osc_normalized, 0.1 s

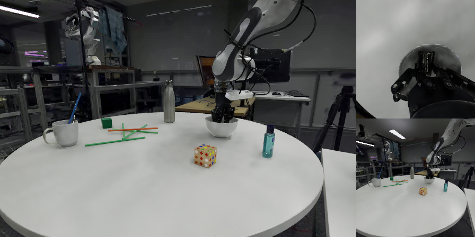R 545 -211 43, -3 0 -100, 36 93 -1, 43. Camera 215 610 285, 57 -79 -23, -81 -58 0

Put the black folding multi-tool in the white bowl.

[0.000, 0.000, 0.000, 0.000, 0.000, 0.000, 0.94]
